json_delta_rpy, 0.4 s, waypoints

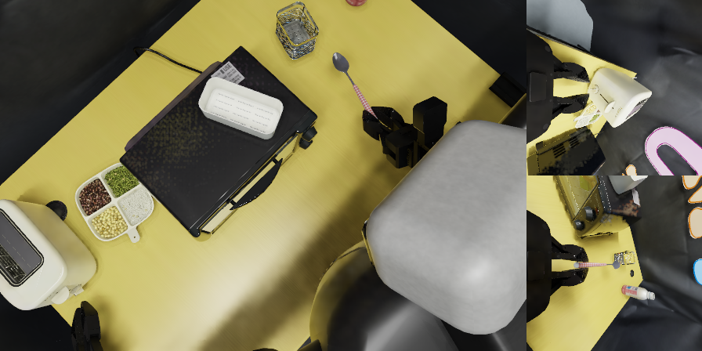R 303 -198 146, 77 -3 -63, -8 -100 -5, 13. L 235 568 61, 91 -5 -40, 21 -79 58, 27. Camera 167 145 1001, 15 -8 -99, -48 -88 0

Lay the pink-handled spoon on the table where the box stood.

{"right": {"position": {"x": -93.6, "y": -32.5, "z": -85.1}, "rotation": {"roll": -3.1, "pitch": -5.3, "yaw": 5.7}, "grip": 0.00}, "left": {"position": {"x": 0.0, "y": 0.1, "z": 0.0}}}
